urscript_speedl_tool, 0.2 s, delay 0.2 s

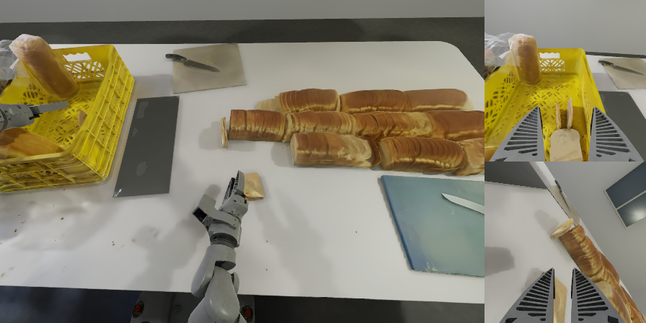R -35 640 318, 11 39 91, 59 -77 26, 32. L -633 479 501, -7 59 80, 100 0 9, 93. Camera 721, -2 86 51, 100 3 0

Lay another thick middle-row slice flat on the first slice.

speedl(in_tool([0.067, 0.004, 0.099, 0.19, 0.04, 0.72]), a=5) # right
rq_move(188) # right
speedl(in_tool([0.000, 0.000, 0.000, 0.00, 0.00, 0.00]), a=5) # left
rq_move(54) # left
